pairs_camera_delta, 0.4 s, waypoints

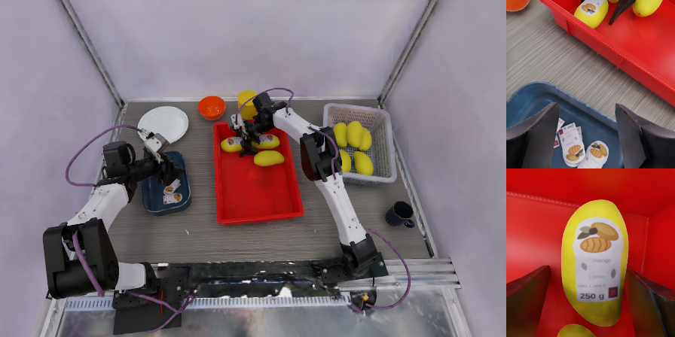R -54 -90 1107, -80 42 44, -24 -88 40, 74. L -250 -15 914, 65 -36 67, 71 59 -37, 58. Camera 923, 0 -52 -85

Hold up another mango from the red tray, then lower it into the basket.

R: position x=-1 y=-6 z=-3 rotation rx=+1.5 ry=-1.9 rz=+0.1 grip=+1 | L: position x=+0 y=+0 z=+0 grip=+1
